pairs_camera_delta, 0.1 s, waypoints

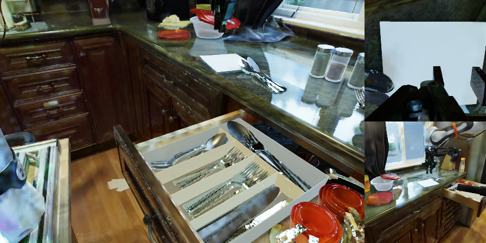R 122 -306 764, -2 82 57, -28 -55 79, 35. Camera 278, 0 -84 -55

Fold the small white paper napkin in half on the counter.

position x=+8 y=-13 z=+19 rotation rx=-0.7 ry=+0.8 rz=+0.8 grip=-1
